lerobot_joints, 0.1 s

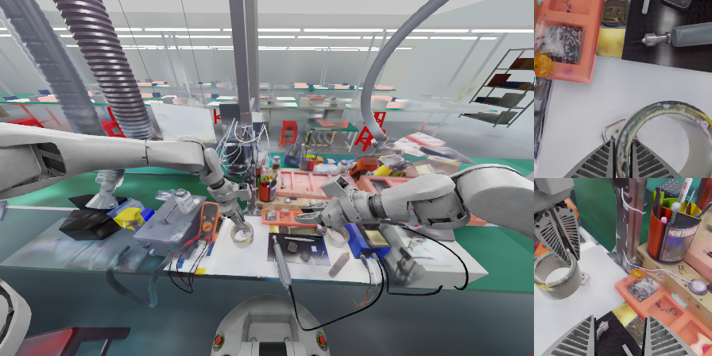R joints -68 -71 23 -149 87 -62 -5, 403 -104 222, 47 53 -71, 75 -66 0, 43. L joints -42 57 109 -117 -43 50 -40, 459 129 92, 2 -26 -96, -100 -8 0, 14. Base. Camera 51 25 655, 80 -1 -60, 0 -100 1
{"right_j1.pos": -67.7, "right_j2.pos": -70.9, "right_j3.pos": 22.6, "right_j4.pos": -149.0, "right_j5.pos": 87.1, "right_j6.pos": -62.3, "right_j7.pos": -4.8, "right_grip.pos": 36, "left_j1.pos": -42.1, "left_j2.pos": 57.4, "left_j3.pos": 108.5, "left_j4.pos": -116.7, "left_j5.pos": -42.7, "left_j6.pos": 50.2, "left_j7.pos": -40.4, "left_grip.pos": 11, "forward.pos": 0.0, "left.pos": 0.0, "turn_left.pos": 0.0}

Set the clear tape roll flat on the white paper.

{"right_j1.pos": -67.7, "right_j2.pos": -70.9, "right_j3.pos": 22.6, "right_j4.pos": -149.0, "right_j5.pos": 87.1, "right_j6.pos": -62.3, "right_j7.pos": -4.8, "right_grip.pos": 37, "left_j1.pos": -42.3, "left_j2.pos": 58.9, "left_j3.pos": 109.2, "left_j4.pos": -117.2, "left_j5.pos": -42.1, "left_j6.pos": 49.9, "left_j7.pos": -40.5, "left_grip.pos": 0, "forward.pos": -0.2, "left.pos": -0.1, "turn_left.pos": 0.0}
